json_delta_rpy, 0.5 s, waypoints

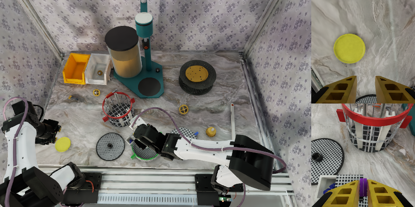R 194 45 106, 52 54 -66, 73 -68 2, 8. L 178 405 110, 20 5 -98, 95 -24 18, 20. Camera -84 -49 877, 48 2 -88, 1 -100 -2

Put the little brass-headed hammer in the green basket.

{"right": {"position": {"x": -6.6, "y": -28.5, "z": -17.3}, "rotation": {"roll": 1.5, "pitch": 0.2, "yaw": 2.7}, "grip": 0.00}, "left": {"position": {"x": 7.6, "y": 15.8, "z": 2.3}, "rotation": {"roll": 4.5, "pitch": -1.0, "yaw": 0.5}, "grip": 0.23}}
